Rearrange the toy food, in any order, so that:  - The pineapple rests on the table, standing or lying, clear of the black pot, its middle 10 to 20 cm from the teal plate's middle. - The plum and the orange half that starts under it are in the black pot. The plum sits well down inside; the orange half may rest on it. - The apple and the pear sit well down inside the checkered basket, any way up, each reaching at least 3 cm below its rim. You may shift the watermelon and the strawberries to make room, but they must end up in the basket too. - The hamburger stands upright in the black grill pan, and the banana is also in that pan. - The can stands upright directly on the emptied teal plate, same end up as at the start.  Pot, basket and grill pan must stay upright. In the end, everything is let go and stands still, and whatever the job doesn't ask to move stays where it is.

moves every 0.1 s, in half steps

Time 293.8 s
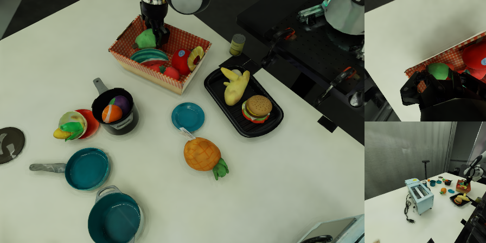C563 R474648395488599507551513415058e559500383

R494510499
R496504500
R496500500
R496498500
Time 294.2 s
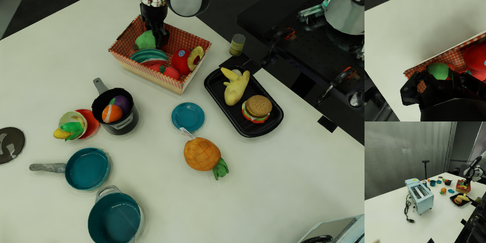C563 R474649395488599508551513415058e559502383

hold
hold
R500498500500500500515
R500498500500500500515
R500498500500500500515
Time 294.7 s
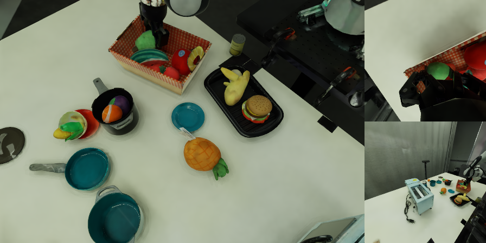C563 R473649395488599507551513415069e558502383

R502498500500500500509
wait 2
R502494498
R502490498
R508454497
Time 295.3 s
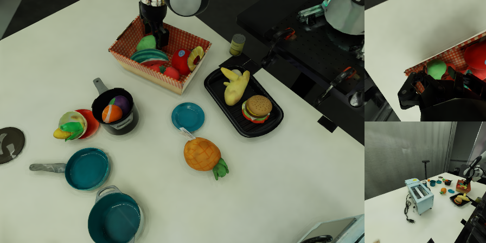C563 R473649395488599507551513415074e559501383

R513416494
R523376493500498498500
R541348493499496494500
R579370496499494490495
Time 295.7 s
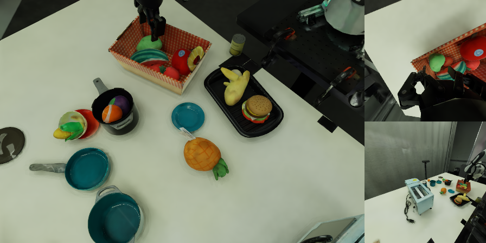C563 R471635394485599507553513416073e564494383

R609404499498492486495
R632448506500492486500
R642476509500492486500
R642492511501492488500
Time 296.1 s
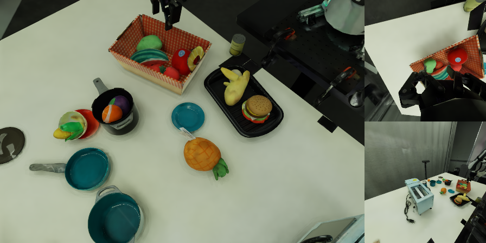C563 R484628394490599504556509418069e574484386

R636496511501492492500
R630496510501492494500
R626498507500494496500
R624498509500492496500
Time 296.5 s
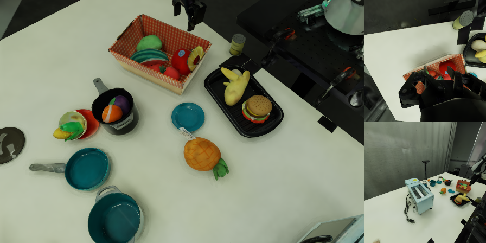C563 R500630395493600504559507419069e580479388

R624500509499492496500
R624500509499492496500
R622502507499494496500
R621502503498494498500
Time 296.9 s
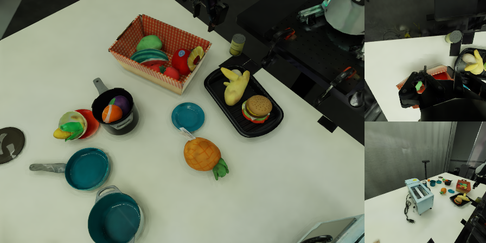C563 R515632397495600504561506421069e584476390

R621504501498494498500
R613504498496494498500
R605504497496494498500
R575498495
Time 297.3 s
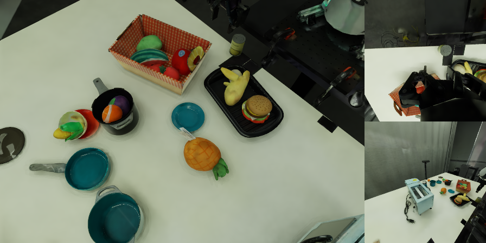C563 R529635398497600504564505423069e588474392

R563502498496496498500
R555504499496496498500
R552506500496496498500
R550508502496496498500
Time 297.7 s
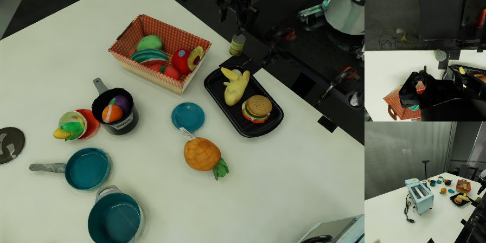C563 R535637397498600503565503424069e589474393

R546506502
R540504503496496498500
R536504504
R532504504
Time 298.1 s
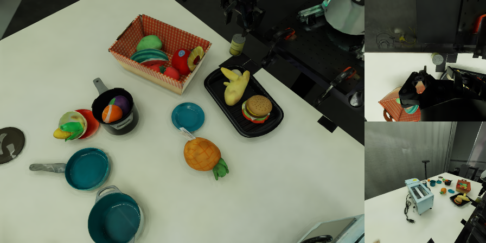C563 R539638398499600501567501426069e588474394

R532504504
R530504504498498498500
R526502503
R520500504
